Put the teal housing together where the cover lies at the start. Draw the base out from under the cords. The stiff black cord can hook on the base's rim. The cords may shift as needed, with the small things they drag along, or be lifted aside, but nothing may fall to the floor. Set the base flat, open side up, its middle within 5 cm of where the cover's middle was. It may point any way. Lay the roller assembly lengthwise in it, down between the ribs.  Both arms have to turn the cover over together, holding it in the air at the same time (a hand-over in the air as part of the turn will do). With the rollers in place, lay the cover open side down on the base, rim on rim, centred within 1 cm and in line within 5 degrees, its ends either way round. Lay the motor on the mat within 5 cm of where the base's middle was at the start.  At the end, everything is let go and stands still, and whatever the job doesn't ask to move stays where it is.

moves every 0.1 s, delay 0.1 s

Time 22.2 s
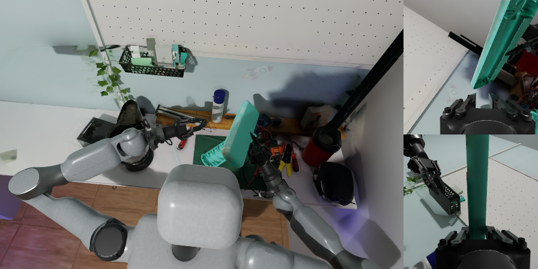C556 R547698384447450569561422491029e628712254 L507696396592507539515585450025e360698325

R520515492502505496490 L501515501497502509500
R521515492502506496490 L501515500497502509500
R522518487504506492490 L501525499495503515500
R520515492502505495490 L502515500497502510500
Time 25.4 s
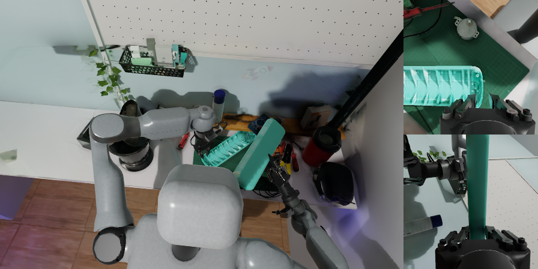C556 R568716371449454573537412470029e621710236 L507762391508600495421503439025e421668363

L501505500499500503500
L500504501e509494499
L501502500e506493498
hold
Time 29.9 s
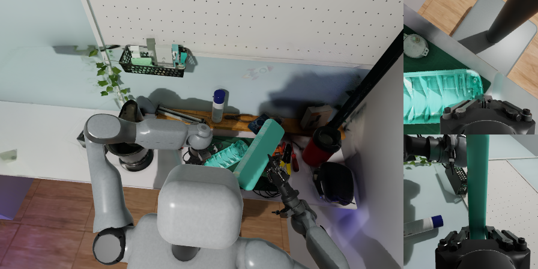C556 R568716371449455573537412471029e622709237 L494770369495599488414490450002e417663360

L494467485
L496462488e493469479
L499474496e497476484
L500490502
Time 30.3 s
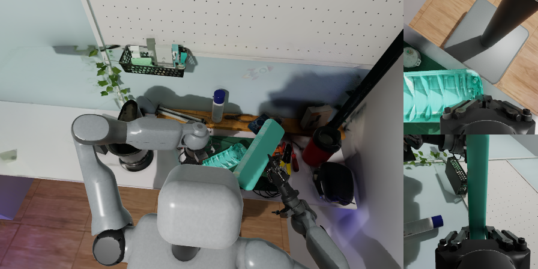C556 R568716371449455573537412471029e622709237 L491758363495599487414489451002e413656355

hold
hold
L501499502
L501499502
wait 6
L499501505505507499498
L497501510510513498498
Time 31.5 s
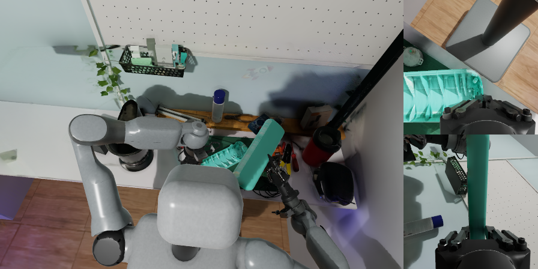C556 R568716371449455573537412471029e622709237 L491757364496599490413491452002e412654353

L496501509512514498498
L496502508512514498498e494486487
L496502508512514498498e493487487
L494502509512514498498
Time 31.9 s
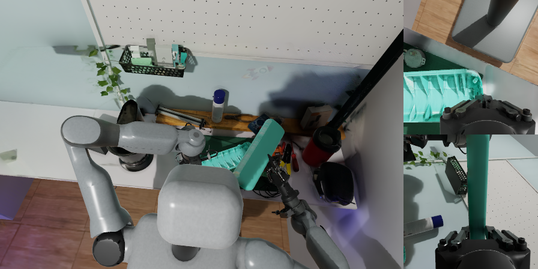C556 R568716371449455573537412471029e622709237 L490757369500600507405502470002e409651350

L495503508512514498498
L495503508512514498498
L495502508511514498498
L495503508511514498498
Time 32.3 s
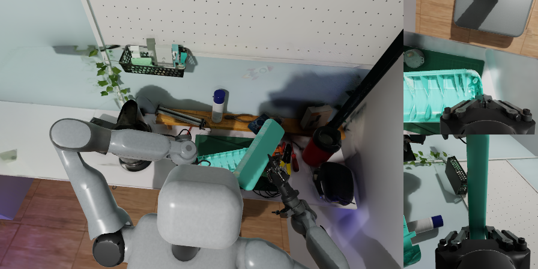C556 R568716371449455573537412471029e622709237 L489758374507597525401510492002e404649346

L495503508511514499498
L494504508510514499498
L493503509509514499498
L492504510508514500498
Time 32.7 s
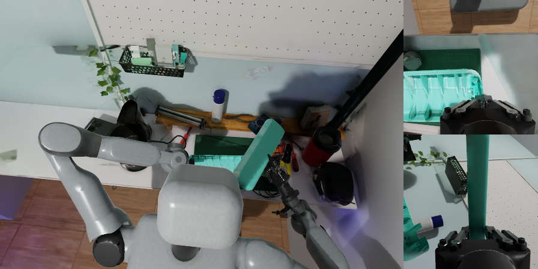C556 R568716371449455573537412471029e622709237 L488758379517591538402512515002e397650342

L492504511506514500498
L491505512505514500498e476515492
L490504514505514501498e477516492
L490506513503513502498
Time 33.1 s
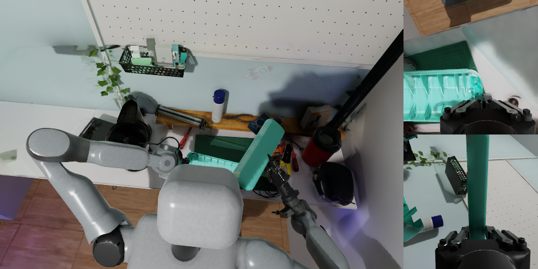C556 R568716371449455573537412471029e622709237 L485759384526587542408510537002e388654339

L489505515502513502498
L488505518502513503498
L487505518501513504498
L487505519500514504498
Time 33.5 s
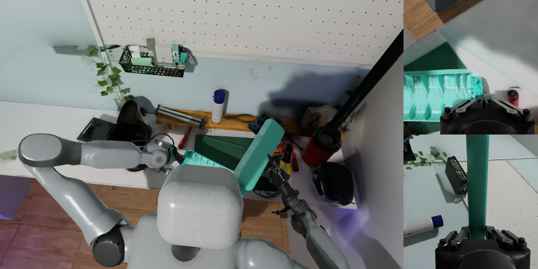C556 R568716371449455573537412471029e622709237 L482761390532586539418504557002e381658336

L486505521499514505498
L485505521498513506498
L484505522497513506498
L484505523497513507498e516485506
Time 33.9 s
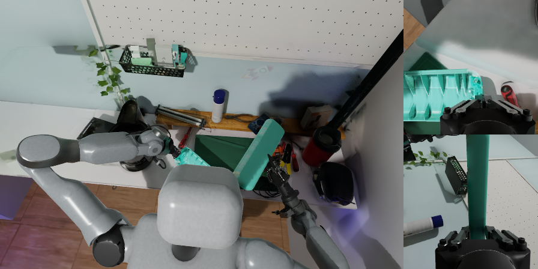C556 R568716371449455573537412471029e622709237 L477763397532590530432500574002e380659335

L483506524496513508498e526477510
L481504526496514510498
L479504527496513510498
L482505526495513510498e538481517
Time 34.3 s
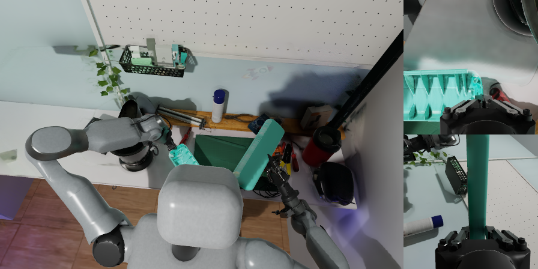C556 R568716371449455573537412471029e622709237 L471765405526595518451497587002e389654339

L482506525495513510498e548477518
L480504528496514511498
L479504527496514511498
L482505526496514510498e545497520
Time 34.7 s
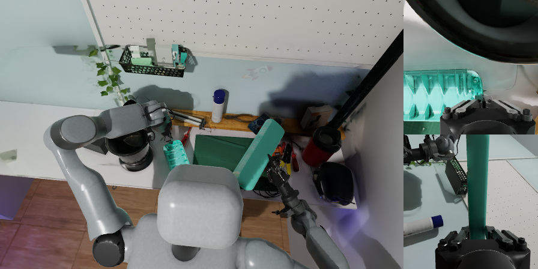C556 R568716371449455573537412471029e622709237 L464767413514599507471498596002e405648346

L483505526495514510498e544501520
L481505526495514511498
L484508525496512509498
L488510523497510507498
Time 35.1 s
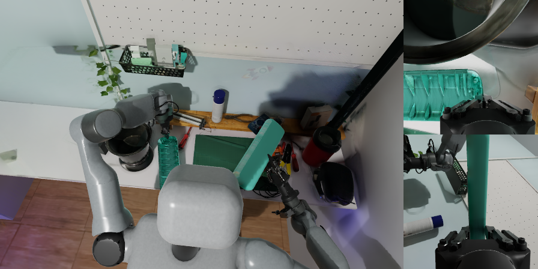C556 R568716371449455573537412471029e622709237 L457769422500600498492502600002e420650353

L493513518498506505498e507522516
L497514513500503502498e498521512
L501513509
L501511507
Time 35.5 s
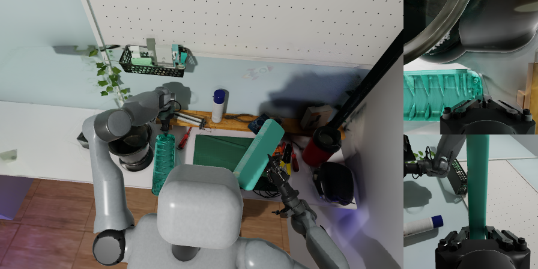C556 R568716371449455573537412471029e622709237 L454774428494600496499504600002e424657358

L501509506
L502508504
L502506504e494512505
L502506503e492513505
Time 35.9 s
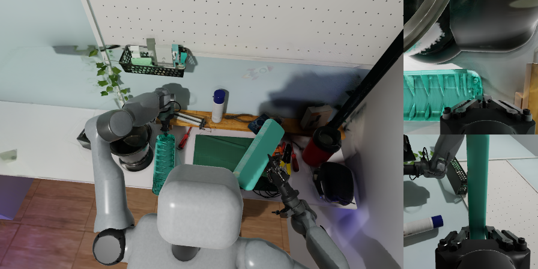C556 R568716371449455573537412471029e622709237 L454777430494600496499504600002e424660360

L503506502
L502505502
L501505502
L502503502499501501520
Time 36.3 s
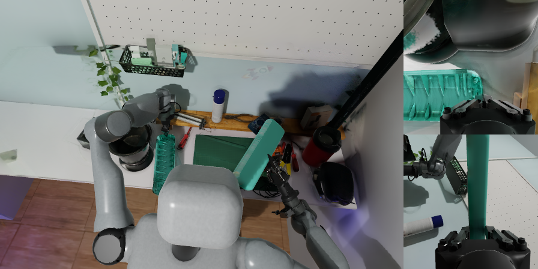C556 R568716371449455573537412471029e622709237 L454779431494600496499504600002e422663361

L502502501500501501520e498507503
L502501501500500500517e495505501
L502502499499500499505
L501502500
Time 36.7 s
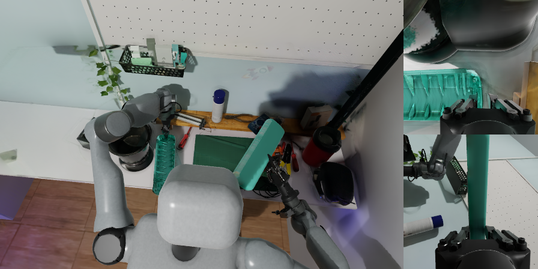C556 R568716371449455573537412471029e622709237 L454779431493600496500504600021e421664362

L501502501
L501502500
hold
hold
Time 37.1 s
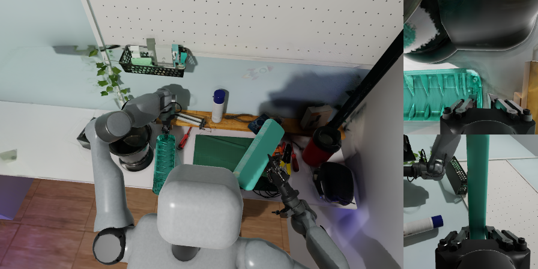C556 R568716371449455573537412471029e622709237 L454780431493600495500505600022e422664362

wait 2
L502484501501499499500
L504467503
L506466503503494497500
L506478503505490495500
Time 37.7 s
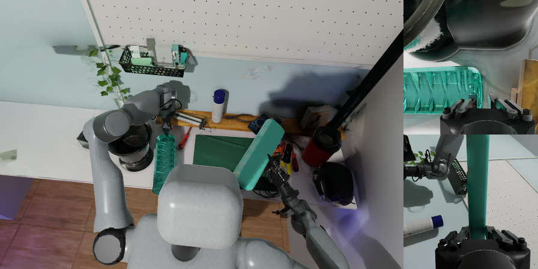C556 R568716371449455573537412471029e622709237 L456773432495600496498503600022e421662360

L504488498505488493500
L505490497505487492500
L506491496505486491500
L506492496506486491500
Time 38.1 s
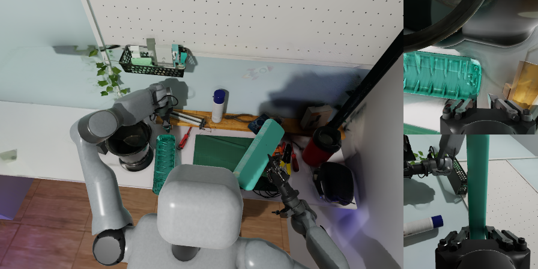C556 R568716371449455573537412471029e622709237 L458767432505600504480497598022e413658356

L506493495506485492500e482488484
L507493494506485492500e487486484
L503494495506485493506
L503496494505485492506
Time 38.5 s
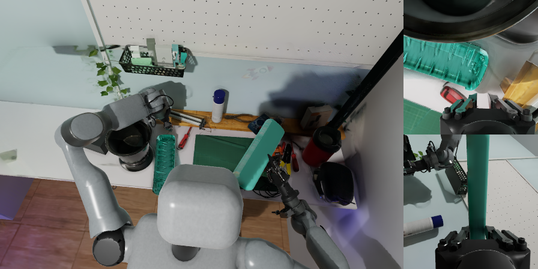C556 R568716371449455573537412471029e622709237 L461764432516597516458492590022e404655350

L506496494506485491505e484494485
L507495495506485491500e490489485
L503496495506485492500
L504497494506485491500
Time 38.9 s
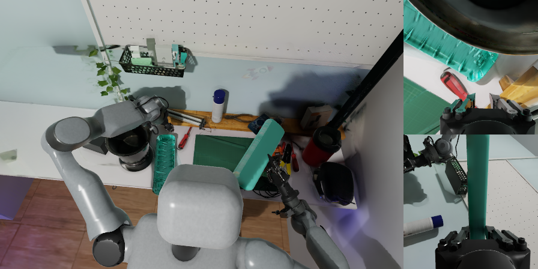C556 R568716371449455573537412471029e622709237 L464762432523593529437491577028e397653345

L507497494506485491500e492493488
L508496494506485491500e498490490
L504497495506485492505
L504498495505485492505
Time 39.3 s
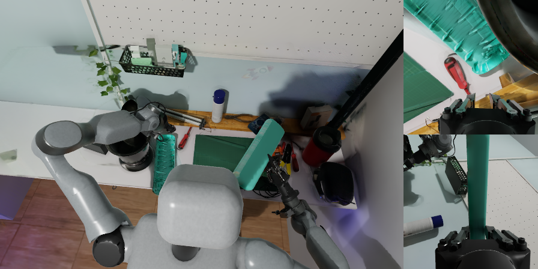C556 R568716371449455573537412471029e622709237 L466760432527586543420495560029e393652341

L506497495504485492500
L507496496504485491500
L506497497504485491500
L506499497504484491500
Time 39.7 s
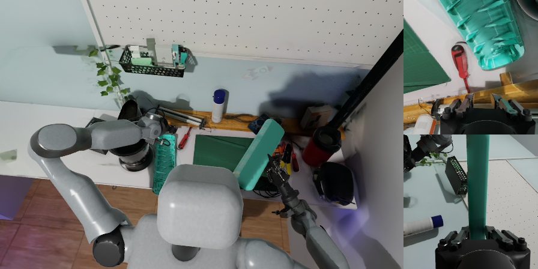C556 R568716371449455573537412471029e622709237 L468758432526579555408502540032e390654340

L507498498503484491500
L506499497502485492500
L505497500502485492505
L506498500501485492505
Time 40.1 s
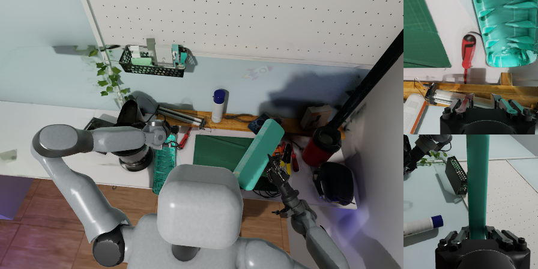C556 R568716371449455573537412471029e622709237 L469756432521573565402513517033e390656342

L506498501500485491505
L506498502500486491500e502511510
L505498503500485491500e503512511
L505498505499484491500
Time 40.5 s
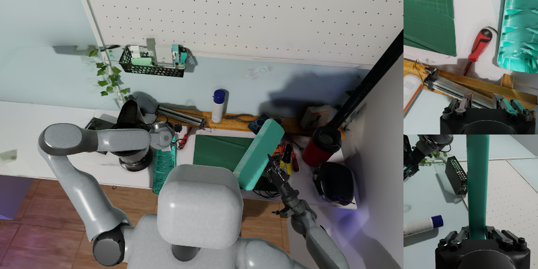C556 R568716371449455573537412471029e622709237 L471755433515571569403525495038e391659345

L505497506498485491500
L504496508498485491500
L502497509497485491506
L503497510496485490506
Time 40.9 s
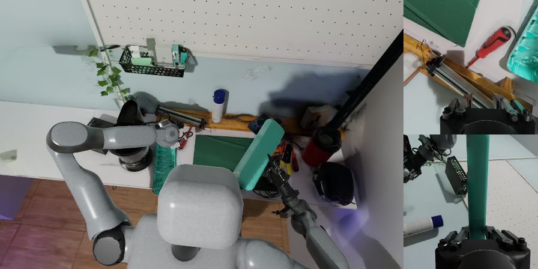C556 R568716371449455573537412471029e622709237 L472754436508572569411537473039e394662349

L502497512494485490507
L502497513494486490500
L502496515494485489500
L501497514493485489500
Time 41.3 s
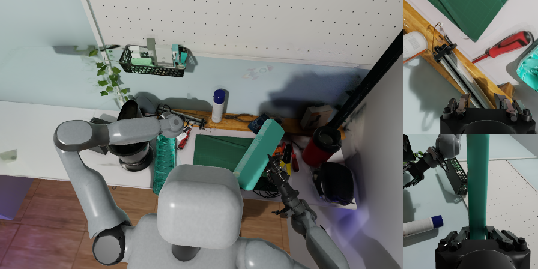C556 R568716371449455573537412471029e622709237 L473754440505577563425545451047e397666353

L501496515493486489500
L500497515493485489500
L500497514493486490506
L501497512494489491506
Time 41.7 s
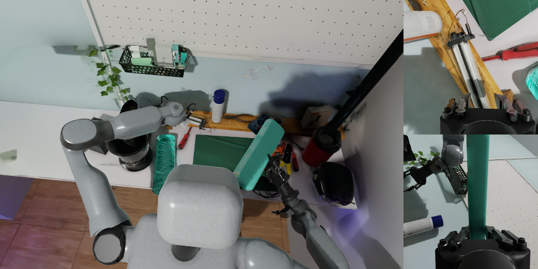C556 R568716371449455573537412471029e622709237 L474753444505583555444548432048e399669356

L500497511496491493500
L499499506498494496500
L500499504498496497500
L501500504497495496500
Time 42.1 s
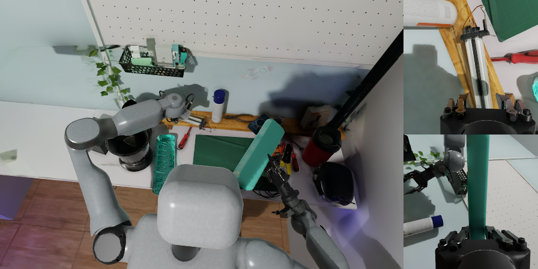C556 R568716371449455573537412471029e622709237 L475752448506586551456548424052e401671358

L500499506497494496500
L500499506497494496500
L500499506497494496500
L500499504498496497500
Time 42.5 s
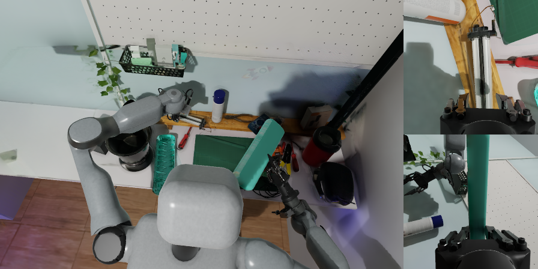C556 R568716371449455573537412471029e622709237 L475752450507588547465546419052e403673359

hold
hold
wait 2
L497508502498499501500
L495516504495499501500
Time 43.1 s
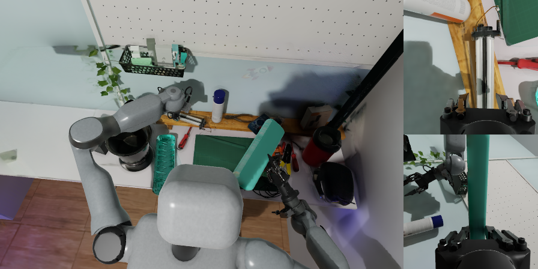C556 R568716371449455573537412471029e622709237 L475752451507589546468545417052e404674360

L496513503496499501500
L496510505497499501500
L498510505497500501500
L498513504497500501500
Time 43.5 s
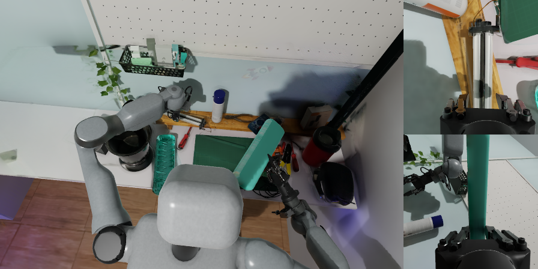C556 R568716371449455573537412471029e622709237 L474757452505591541468541414052e406675361

L498508503
L500506502498500501500e508497502
L500506502e509496503
L499504504499500501500
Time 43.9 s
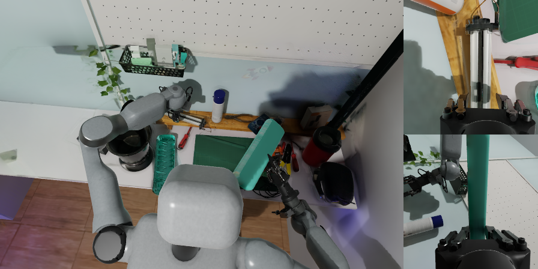C556 R568716371449455573537412471029e622709237 L474761453504592538468537413052e409676363

L498503504
L500504503499500501500
L500506502
L501505502498500501500
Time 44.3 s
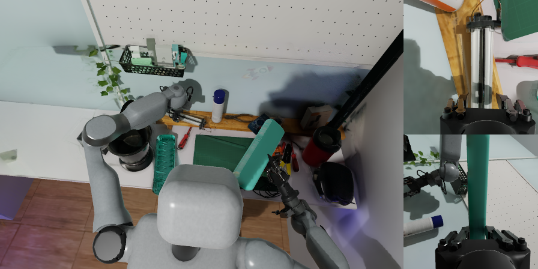C556 R568716371449455573537412471029e622709237 L474762454503593537468536412052e412676363

L499503502
L500501502500501500460
L499501501500501500460
L499501500500500500460
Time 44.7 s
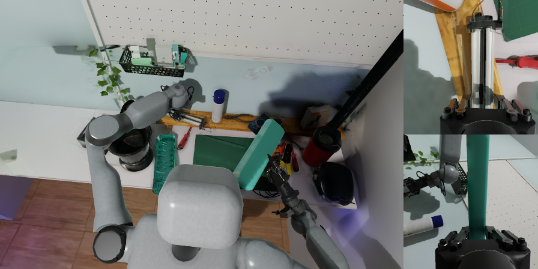C556 R568716371449455573537412471029e622709237 L474763454503593536467535412040e413676364

L499501500500500500462
L499501500500500500461
L499501500500500500461
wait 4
L499490495504500499490
L500480490507500498490
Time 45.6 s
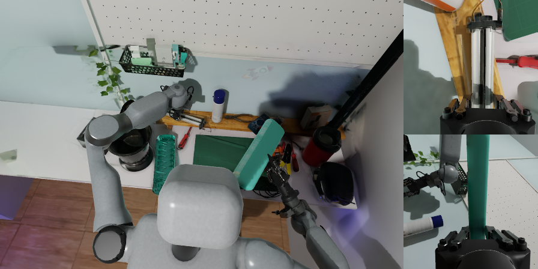C556 R568716371449455573537412471029e622709237 L473763454503593537468535412039e412676364

L504476479506501498490
L510475473505501498490
L510482467502504500490
L509486465500508501490
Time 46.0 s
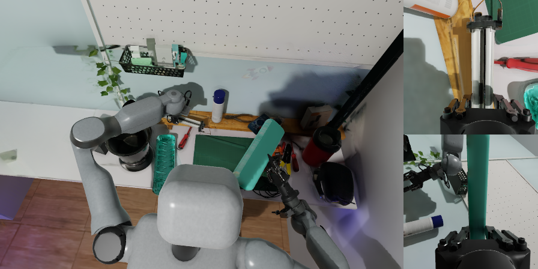C556 R568716371449455573537412471029e622709237 L473758445505591541468541414039e403672359

L505489467499512502490
L502492469498514503490e490482486
L501494471497515504490e492482487
L501494472497517505490
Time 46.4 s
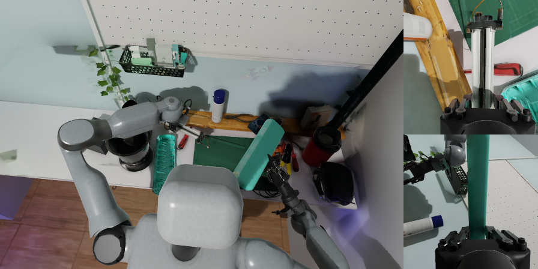C556 R568716371449455573537412471029e622709237 L474756431508593537453536419039e397668354

L499496472497517505490
L499496472497517504490
L498497472497518504490
L497497474497518505490
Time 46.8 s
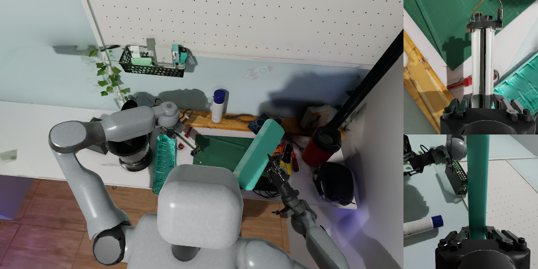C556 R568716371449455573537412471029e622709237 L472757418509595529432527432039e394664350

L496499475497517505490
L495499476497517504490
L493501478497517504490
L492502479498517504490
